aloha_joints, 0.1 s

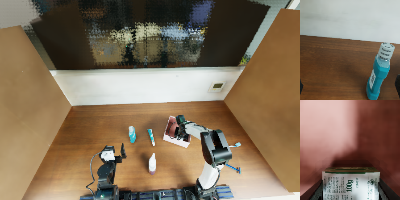R joints 9 107 62 -31 10 31, 375 -225 29, 28 -13 -95, -40 -92 1, 53. L joints 2 1 3 -8 2 -5, 240 250 191, 99 1 -10, 2 -99 12, 98. Camera -64 55 897, 70 -4 -71, -5 -100 1
[0.032, 0.011, 0.049, -0.139, 0.032, -0.093, 0.99, 0.152, 1.864, 1.077, -0.536, 0.179, 0.548, 0.53]

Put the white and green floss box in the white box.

[0.032, 0.011, 0.049, -0.139, 0.032, -0.093, 0.99, 0.152, 1.864, 1.077, -0.536, 0.179, 0.548, 0.67]
